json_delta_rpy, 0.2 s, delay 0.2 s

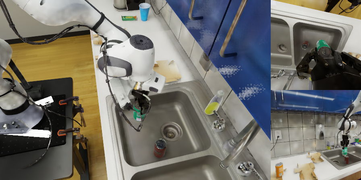R 526 -143 140, 1 2 -100, -18 98 2, 58. Camera 407 -573 789, 14 62 -77, 97 -22 0

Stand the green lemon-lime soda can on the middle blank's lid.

{"arm": {"position": {"x": -5.6, "y": 28.2, "z": 3.5}, "rotation": {"roll": 0.0, "pitch": 0.0, "yaw": -0.8}, "grip": 0.20}}
